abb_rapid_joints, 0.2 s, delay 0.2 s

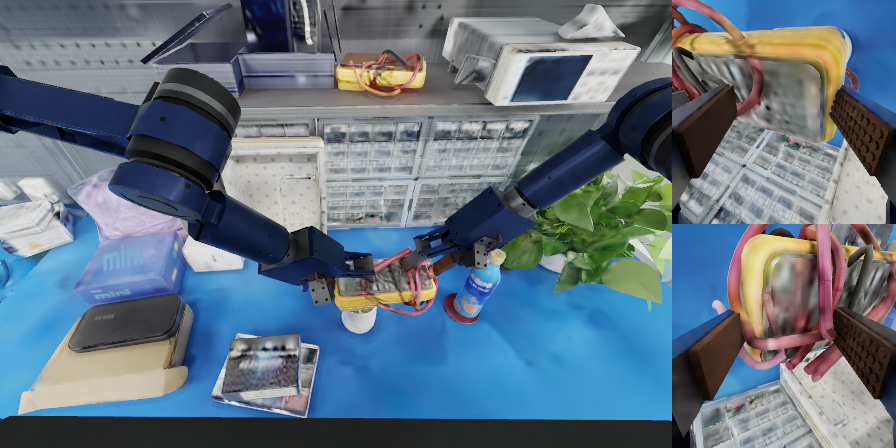R joints 24 16 -133 -62 -55 66, 322 -147 257, 9 50 -86, -18 86 48, 55. L joints -33 58 -113 89 -53 -110, 296 -23 254, 34 -48 -81, 7 87 -48, 61. Torso joints 28. Base. Camera 19 0 644, 73 1 -68, 1 -100 0
T_ROB_R: MoveAbsJ [24.3,15.6,-132.8,-61.5,-55.1,65.6], vmax, fine, tool0;
T_ROB_R: g_MoveTo 55.3;
T_ROB_L: MoveAbsJ [-32.8,57.7,-112.8,88.6,-53.2,-110.0], vmax, fine, tool0;
T_ROB_L: g_MoveTo 61.1;
Set_torso [28.1];
Set_base [0.0,0.0,0.0];

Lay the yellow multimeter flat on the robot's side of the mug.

T_ROB_R: MoveAbsJ [12.1,15.2,-141.1,-74.5,-47.2,71.0], vmax, fine, tool0;
T_ROB_R: g_MoveTo 52.4;
T_ROB_L: MoveAbsJ [-26.9,65.1,-117.7,103.0,-53.7,-126.7], vmax, fine, tool0;
T_ROB_L: g_MoveTo 58.4;
Set_base [-0.2,0.0,0.0];
